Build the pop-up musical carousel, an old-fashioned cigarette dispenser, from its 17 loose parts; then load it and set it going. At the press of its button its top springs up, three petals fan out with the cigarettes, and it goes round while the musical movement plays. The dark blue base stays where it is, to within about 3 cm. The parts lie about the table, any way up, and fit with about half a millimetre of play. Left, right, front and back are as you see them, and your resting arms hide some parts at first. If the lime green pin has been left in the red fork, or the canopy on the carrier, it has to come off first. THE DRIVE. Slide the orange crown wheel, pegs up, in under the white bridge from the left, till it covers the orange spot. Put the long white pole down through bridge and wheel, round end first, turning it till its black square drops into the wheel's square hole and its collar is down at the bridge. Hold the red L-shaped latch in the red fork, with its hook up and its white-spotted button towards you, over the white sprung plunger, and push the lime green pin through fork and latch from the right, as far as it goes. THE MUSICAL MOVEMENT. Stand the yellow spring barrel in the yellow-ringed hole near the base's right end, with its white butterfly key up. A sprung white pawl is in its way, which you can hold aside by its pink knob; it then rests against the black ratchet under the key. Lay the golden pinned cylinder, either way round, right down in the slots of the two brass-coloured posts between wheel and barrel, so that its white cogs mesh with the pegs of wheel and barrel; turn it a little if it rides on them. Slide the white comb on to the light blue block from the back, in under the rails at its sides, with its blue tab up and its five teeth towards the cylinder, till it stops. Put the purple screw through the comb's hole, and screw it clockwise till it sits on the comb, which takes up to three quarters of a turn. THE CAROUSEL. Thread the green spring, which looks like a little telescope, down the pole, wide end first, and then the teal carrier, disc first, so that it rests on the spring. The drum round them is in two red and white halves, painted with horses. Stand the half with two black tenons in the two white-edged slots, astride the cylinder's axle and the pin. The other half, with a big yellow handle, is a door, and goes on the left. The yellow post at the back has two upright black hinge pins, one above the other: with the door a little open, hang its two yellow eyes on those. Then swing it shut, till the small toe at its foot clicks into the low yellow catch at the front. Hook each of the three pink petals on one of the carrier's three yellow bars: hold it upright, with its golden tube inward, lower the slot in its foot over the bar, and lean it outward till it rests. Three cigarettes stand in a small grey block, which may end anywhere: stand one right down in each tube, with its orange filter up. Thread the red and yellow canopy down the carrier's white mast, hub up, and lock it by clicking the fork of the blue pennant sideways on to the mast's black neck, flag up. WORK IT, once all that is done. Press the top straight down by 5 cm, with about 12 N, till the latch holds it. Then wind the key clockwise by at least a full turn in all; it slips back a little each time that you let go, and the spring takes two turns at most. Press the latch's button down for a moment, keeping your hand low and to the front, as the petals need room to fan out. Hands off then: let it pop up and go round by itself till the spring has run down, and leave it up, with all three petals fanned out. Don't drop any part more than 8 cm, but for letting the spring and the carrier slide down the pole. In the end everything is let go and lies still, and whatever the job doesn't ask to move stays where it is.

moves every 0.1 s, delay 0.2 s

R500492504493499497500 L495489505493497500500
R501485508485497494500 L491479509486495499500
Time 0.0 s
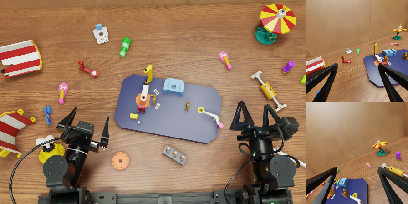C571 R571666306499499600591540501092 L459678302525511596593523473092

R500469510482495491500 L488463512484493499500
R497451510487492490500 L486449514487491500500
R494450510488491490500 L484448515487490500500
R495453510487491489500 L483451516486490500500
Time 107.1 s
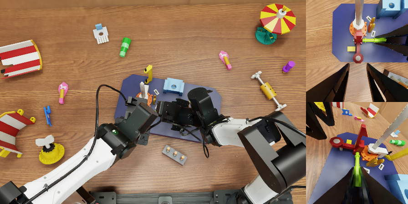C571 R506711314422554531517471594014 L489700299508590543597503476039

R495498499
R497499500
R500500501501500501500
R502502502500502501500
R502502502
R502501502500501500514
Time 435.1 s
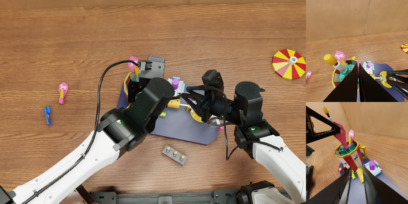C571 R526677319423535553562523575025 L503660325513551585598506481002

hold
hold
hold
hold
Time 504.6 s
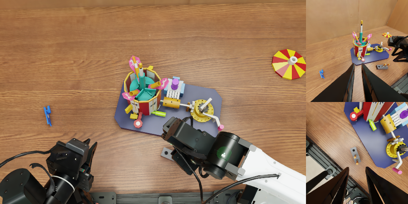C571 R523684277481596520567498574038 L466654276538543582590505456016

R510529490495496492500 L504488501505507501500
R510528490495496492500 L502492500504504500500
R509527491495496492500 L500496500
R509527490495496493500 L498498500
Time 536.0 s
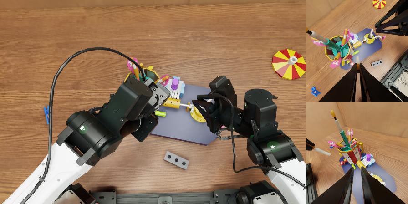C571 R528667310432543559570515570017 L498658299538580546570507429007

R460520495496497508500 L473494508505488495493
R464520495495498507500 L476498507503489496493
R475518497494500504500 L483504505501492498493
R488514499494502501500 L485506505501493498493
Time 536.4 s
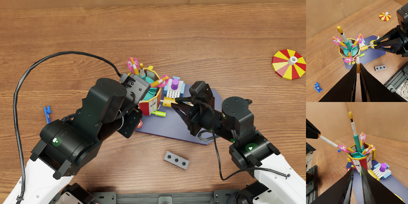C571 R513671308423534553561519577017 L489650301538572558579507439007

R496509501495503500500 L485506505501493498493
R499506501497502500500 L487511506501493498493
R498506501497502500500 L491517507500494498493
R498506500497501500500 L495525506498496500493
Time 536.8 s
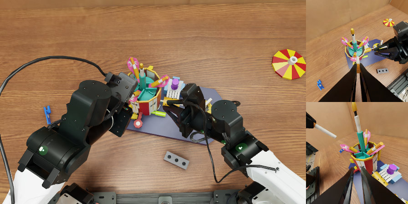C571 R511673308422534553562522576017 L485648302536568564583507445007

R498506500497501500500 L497527505497497501493
R498505500 L499524504497498501493
R499503500 L499522504497498501493
L499521504497499501493
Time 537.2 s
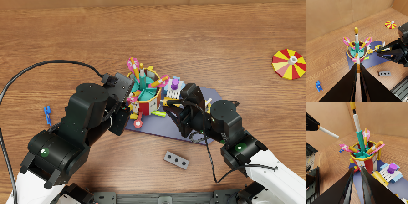C571 R511674308423535553562524575017 L484652304535567565585507447007

L499522504497499501493
L499521504497499501493
L499519502497499501493
L499516502497499501493
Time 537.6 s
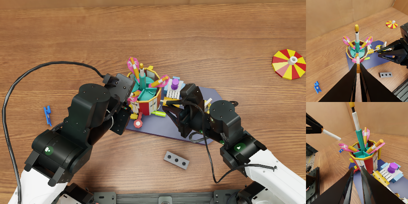C571 R511674308423535553562524574017 L485654305535567565585507447007

L499515501497499501493
L499514501497499501493
L499514501497499501493
L499511501
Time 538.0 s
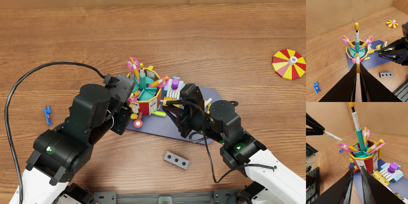C571 R510674308423536553562524574017 L485655305535567565585507447007

L499508502
L499505502
L500503501
hold
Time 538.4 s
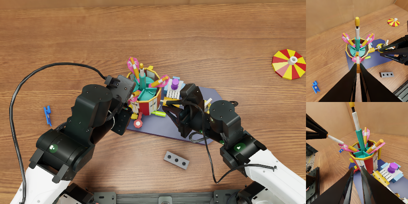C571 R511674308423536553562524574017 L484658305534569564585507448007

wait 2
L500503502500503500493
L499506503499505500493
L499509503498507500493
L503508501499509500493
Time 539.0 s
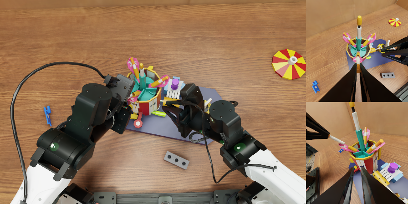C571 R510674308423536553562524574017 L483659306533569565586506449007

L506506500500508499493
L508506500500507500493
L508506500500505500493
L506505500499504500493
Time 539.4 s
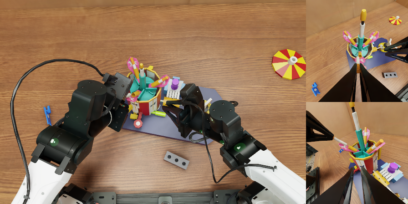C571 R510674308423536553562524574017 L483661308536569563584506446007

L505502498499504500493
L505500498500504500493
L505499497500504500493
L505499497500504499493
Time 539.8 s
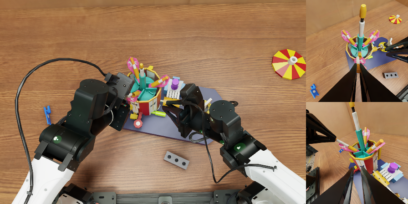C571 R510674308423536553562524574017 L483662308535570562584506446007

L505499497500504499493
L504499498500503500493
L503499499
L502499499
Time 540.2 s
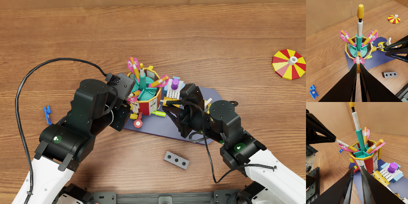C571 R510674308423536553562524574017 L484662308537570561582506444007

hold
L501498498
L501497497
L501497498
L501498499
L501498499
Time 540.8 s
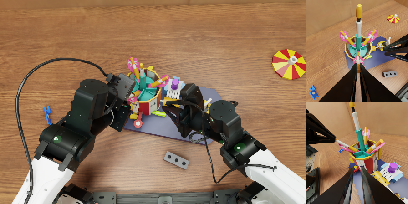C571 R510674308423536553562524574017 L484663308537570561582506443007

L501499500
hold
hold
hold
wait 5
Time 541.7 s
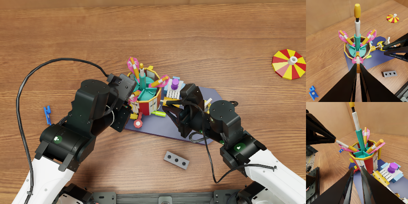C571 R510674308423536553562524574017 L485663307538570561582505443007

L499498500
L498497499
L499497499
L499497500
L500498500
L500499500
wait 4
L498498501500500499493
L497498502
L498498502
L499499502
L499500502
L500500503
L500502504
L501504504
L501508504
L501511504
L501512502
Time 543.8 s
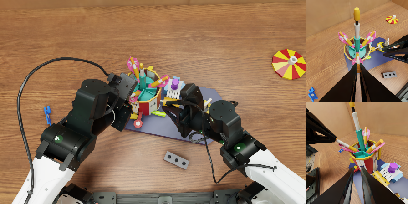C571 R510674308423536553562524574017 L485662309539568562582506443007

L501515502497501501493
L501518502497501501493
L500518501496501501493
L499519499495501502493
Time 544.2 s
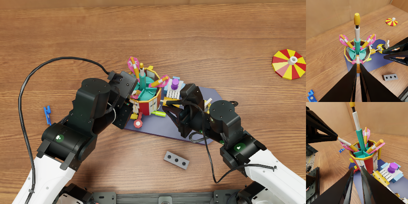C571 R510674308423536553562524574017 L486661310540566564582506443007

L499519498494501502493
L499519498494501502493
L499519498495501502493
L499519498495501502493
L499517497495501502493
L498517497495501502493
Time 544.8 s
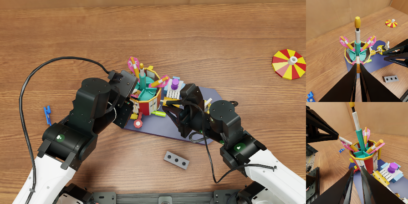C571 R510674308423536553562524574017 L486661311540565565582506443007

L498516497495501502493
L496513494496500501493
L493509491498500500493
L492507489
L491502488497500500493
L493501491
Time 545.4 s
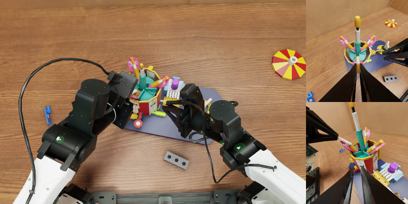C571 R510674308423536553562524574017 L485662309540565564582506443007

L496497495
L498496498
L499497499
L500498500
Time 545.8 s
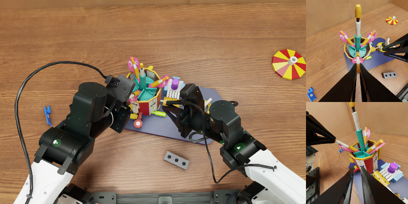C571 R510674308423536553562524574017 L484663307539568562582505443007

L500499500
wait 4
L500499500
L500500501501501500493
L500501501
L501503502
